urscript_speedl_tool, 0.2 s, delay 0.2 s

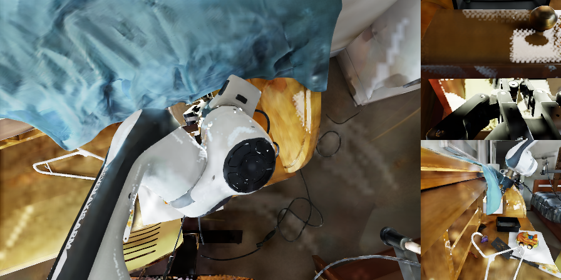R -6 556 156, -16 87 47, -95 0 -31, 13. Camera 773, 0 99 10, 100 0 0

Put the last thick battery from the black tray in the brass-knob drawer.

speedl(in_tool([0.002, -0.001, 0.029, 0.00, 0.00, 0.00]), a=5)
rq_move(254)
